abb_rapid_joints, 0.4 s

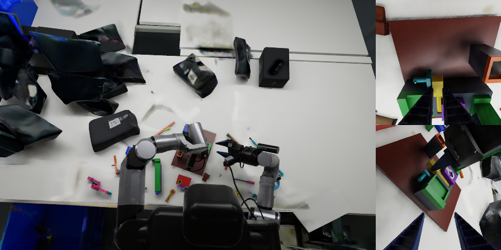R joints -19 -17 -13 -94 -69 85 146, 420 -120 89, 28 80 -52, 69 21 70, 51. L joints -95 27 -92 -75 -89 -66 37, 400 -3 60, 1 1 -100, 32 95 1, 17. Camera 55 48 1298, 38 0 -93, 4 -100 2
T_ROB_R: MoveAbsJ [-19.2,-17.5,-12.7,-94.1,-69.0,84.7,145.7], vmax, fine, tool0;
T_ROB_R: g_MoveTo 51.1;
T_ROB_L: MoveAbsJ [-95.2,27.5,-91.8,-75.4,-88.9,-66.0,37.5], vmax, fine, tool0;
T_ROB_L: g_MoveTo 16.5;

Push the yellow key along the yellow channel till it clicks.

T_ROB_R: g_MoveTo 50.5;
T_ROB_L: MoveAbsJ [-95.1,27.3,-91.7,-74.8,-88.8,-66.1,37.8], vmax, fine, tool0;
T_ROB_L: g_MoveTo 27.4;
